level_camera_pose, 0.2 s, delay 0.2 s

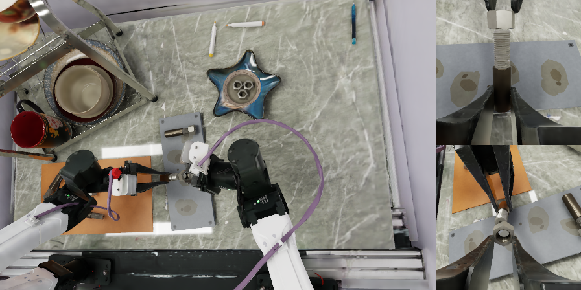R -155 582 -11, -97 25 8, 13 22 97, 24. L -237 638 -20, 96 28 4, 5 -4 -100, 20. Camera 707, -14 98 10, 99 14 0
R461645247403525508513522597024 L441660245596528504505496400020

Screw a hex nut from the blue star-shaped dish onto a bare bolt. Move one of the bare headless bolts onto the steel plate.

R461642247403523508513520597000 L440660245596528504506496400000
